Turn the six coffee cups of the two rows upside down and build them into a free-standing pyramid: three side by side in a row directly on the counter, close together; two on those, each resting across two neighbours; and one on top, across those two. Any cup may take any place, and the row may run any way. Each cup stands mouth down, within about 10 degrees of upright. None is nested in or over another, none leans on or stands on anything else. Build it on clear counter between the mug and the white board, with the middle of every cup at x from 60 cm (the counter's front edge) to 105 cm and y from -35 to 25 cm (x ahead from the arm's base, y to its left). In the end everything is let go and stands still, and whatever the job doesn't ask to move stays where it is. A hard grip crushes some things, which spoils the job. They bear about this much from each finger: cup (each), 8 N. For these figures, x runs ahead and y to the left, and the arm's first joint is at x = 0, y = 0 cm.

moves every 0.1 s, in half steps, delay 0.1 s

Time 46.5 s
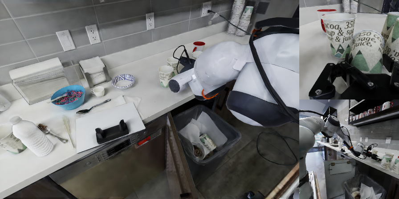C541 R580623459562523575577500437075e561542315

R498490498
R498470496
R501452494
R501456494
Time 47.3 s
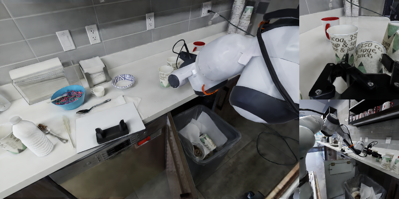C541 R578616460561522576578502437075e562539314

R507502487
R505500490
R503498494
R502498498
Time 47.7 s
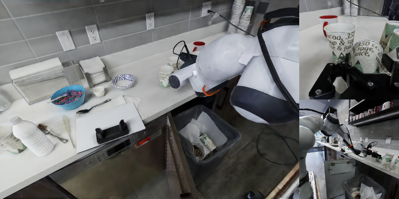C541 R579617458561522576578500437075e562538313

R500498500
hold
hold
hold
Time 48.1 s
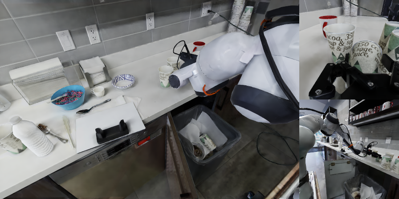C541 R579616458562523575578499437075e562537313

hold
R498498498487500511513
R498492496474500522513
R495490493463500533511
R491490491454500542500
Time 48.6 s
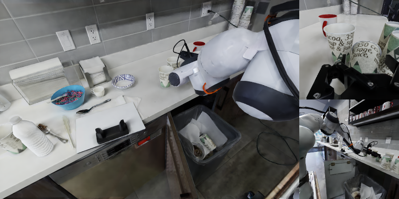C541 R579615458561527574577498437087e565534314

R487492491453506546500
R483496486453510548500
R477502486457514546500
R475504488460518542500
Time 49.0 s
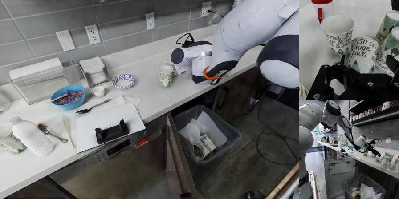C541 R578614456556555562575499434088e575521318

R473510491462520540500
R472514495464520539500
R481516504475514528500
R485518507477514526500
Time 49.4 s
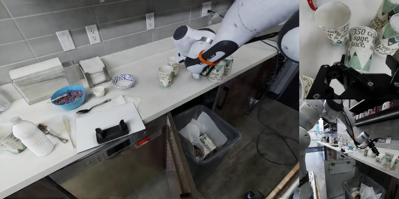C541 R574613452548575545569499427088e585516322

R487524505477516528500
R487524507479516526500
R491524509479516528500
R493528511477518532500
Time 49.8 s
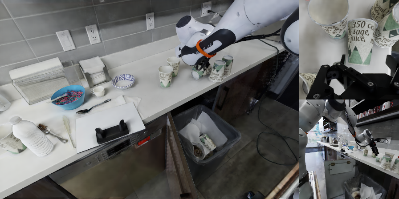C541 R572615451540585533564499423088e588516326

R495528512481516528500
R498524516488510519500
R498522516493506509500
R497522514495504506500
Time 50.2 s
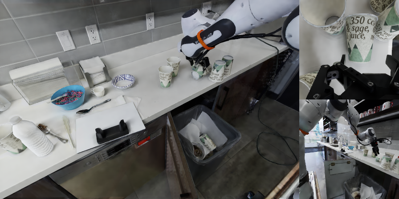C541 R572615450532592523559500420088e592516329

R497522514498504504500
R500522516
R502522516
R504520517
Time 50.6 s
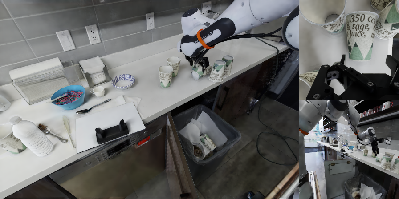C541 R571616450530593522559500419088e592517330

R503516514
R499510510
R497504506
hold
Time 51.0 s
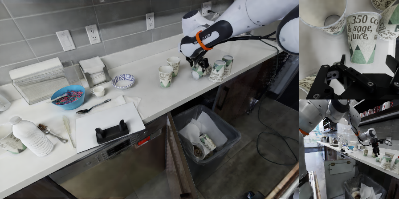C541 R572618452530593521558500418088e592519332

R498496500
R500496498
R502498496
R502498496
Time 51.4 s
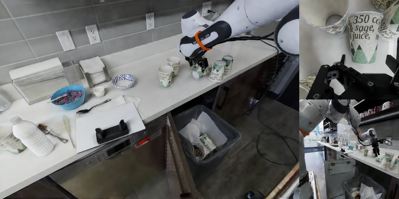C541 R571618453530593522558500418088e591519332

R502500496
R502498496
R502498496
R502498496
R502498496
R508516499
R516532502
R520548506
R521560512
R514560517
R510556519
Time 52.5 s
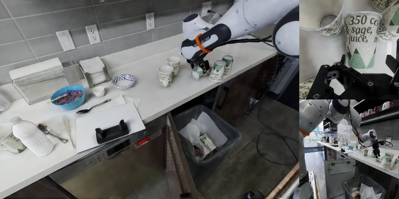C541 R574623452531593520557498418088e591521333

R504546519
R502538516
R498526516
R497520514
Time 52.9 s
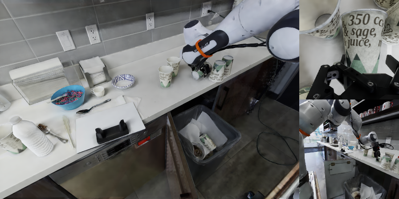C541 R577629453532593519557498418088e591523335

R495514514
R493512513
R493512511504496502482
R493512511504496502482
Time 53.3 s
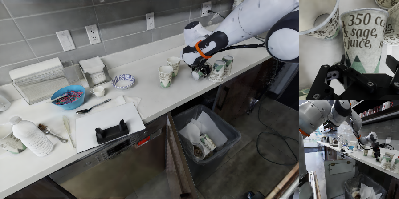C541 R577630453532593519557498418087e591524336

R493510513504498502485
R495510512504498502494
R495510510
R497506508
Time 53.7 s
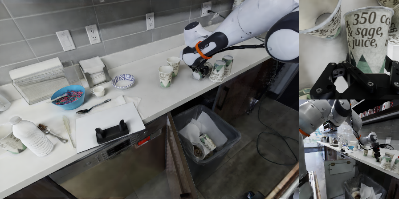C541 R576631454531593521558499418070e591524336

R498502504
hold
hold
hold
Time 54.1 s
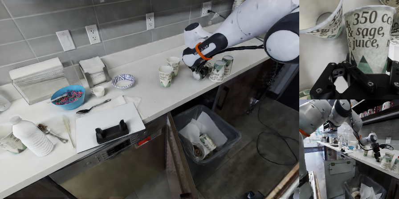C541 R576632455530593521558500419070e591525336

hold
R519498514
R537498528
R539498528
R534498525
R515492514
R501484506
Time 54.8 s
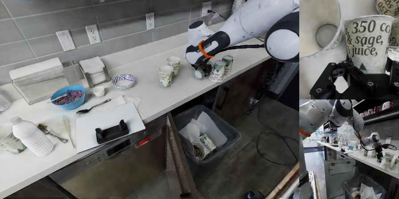C541 R582631458530593521558500418070e593525338

R481478492
R470476479
R458476462
R453478451
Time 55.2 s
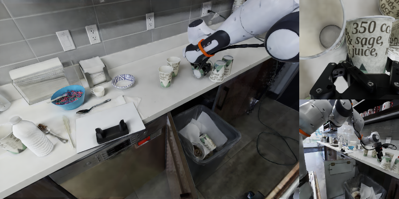C541 R579629459529593523559501419070e593525338

R455478445
R465482444496506498500
R477484447496506498500
R489486453498506496500
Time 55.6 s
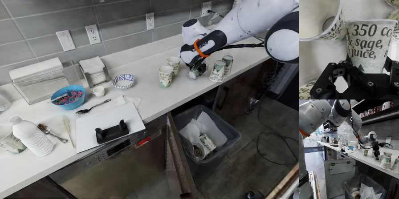C541 R571628456528593523560502420070e591524336

R494488455498506496500
R496488455498506496500
R498486458498506496500
R500486458498506496500
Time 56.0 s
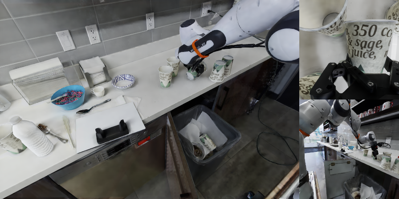C541 R567627453528593523560502420070e590523334

R500486460498506496500
R506486462498506496500
R509488467499506494500
R513488469499506494500
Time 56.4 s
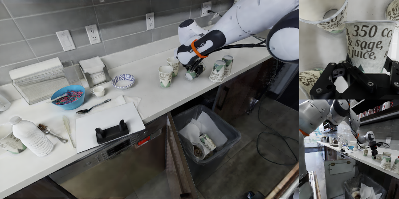C541 R565627452527593523560502420070e589523333

R513488469499506494500
R515488471499506494500
R515488471499506494500
R514488475499506494500
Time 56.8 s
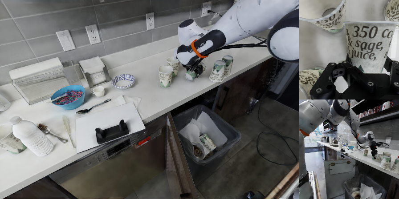C541 R565627451528593522560501420070e589522333

R512490483
R509492491
R506498499e508494501
R504502502
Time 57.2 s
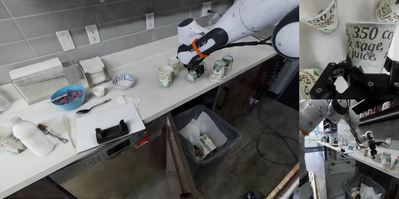C541 R567625448530593521558500418070e589520331

R500504504
R496504504
R495502506
R497500506
